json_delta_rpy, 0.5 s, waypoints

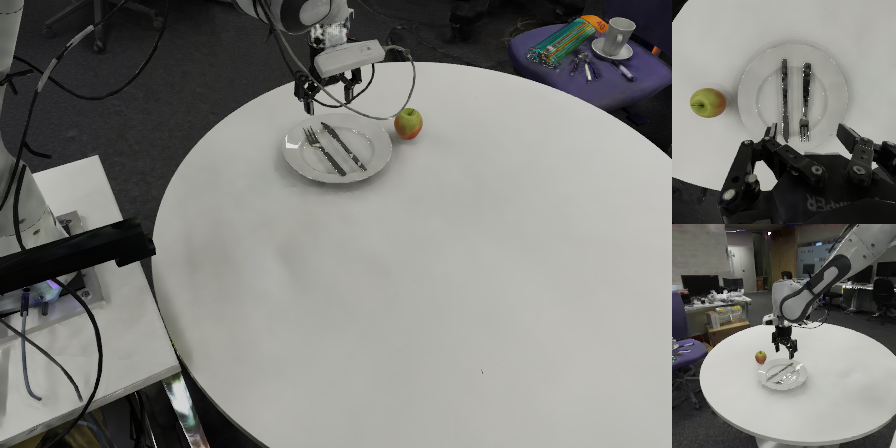R 635 83 138, 2 -2 -100, -100 2 -2, 87. Camera 171 -817 852, 32 60 -73, 88 -47 0

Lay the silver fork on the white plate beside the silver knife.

{"arm": {"position": {"x": -11.3, "y": 0.6, "z": 2.5}, "rotation": {"roll": 0.7, "pitch": 1.3, "yaw": 0.5}}}
